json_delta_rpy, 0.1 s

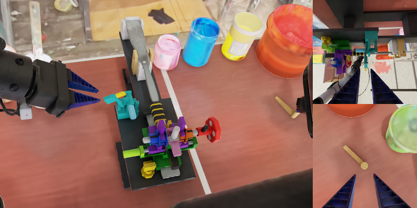R 374 -513 67, 44 -24 -87, -47 -88 0, 39. L 429 146 268, -3 -80 -60, 100 -4 1, 24. Camera 38 198 856, 49 -26 -83, -28 -95 14

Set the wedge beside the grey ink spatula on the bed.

{"right": {"position": {"x": 3.0, "y": -2.0, "z": -5.3}, "rotation": {"roll": -0.1, "pitch": -0.1, "yaw": 0.1}, "grip": 0.39}, "left": {"position": {"x": -0.6, "y": -0.5, "z": -0.6}}}
